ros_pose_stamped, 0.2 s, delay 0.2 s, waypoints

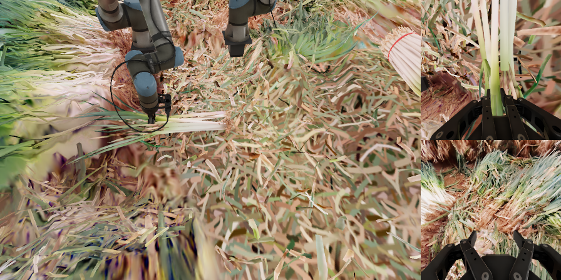R 374 -342 623, 49 -1 -87, -1 -100 0, 87. L -550 219 102, 33 12 -93, -94 3 -33, 27. Camera -1323 -6 873, 62 -4 -79, -9 -100 -2
right_pose: {position: {x: 0.3739, y: -0.3418, z: 0.6226}, orientation: {x: 0.967, y: -0.007, z: 0.255, w: 0.001}}
right_gripper: {position: 0.0873}
left_pose: {position: {x: -0.5498, y: 0.2186, z: 0.1015}, orientation: {x: -0.692, y: 0.699, z: -0.076, w: 0.164}}
left_gripper: {position: 0.0271}

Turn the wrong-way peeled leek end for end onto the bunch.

left_pose: {position: {x: -0.5512, y: 0.2180, z: 0.1053}, orientation: {x: -0.688, y: 0.703, z: -0.077, w: 0.163}}
left_gripper: {position: 0.0364}
